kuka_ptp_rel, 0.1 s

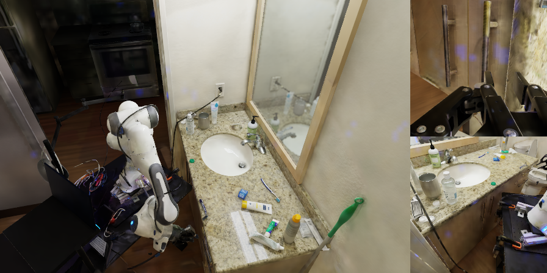R joints -110 27 -5 -123 73 129 -50, 567 -117 -1, 41 60 -69, 41 55 72, 30. Camera 1041 -589 1211, -49 58 -64, 76 64 0

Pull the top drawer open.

PTP_REL {A1 -0.13, A2 2.39, A3 0.82, A4 1.42, A5 1.88, A6 -0.13, A7 -1.18}
GRIP(30.0)
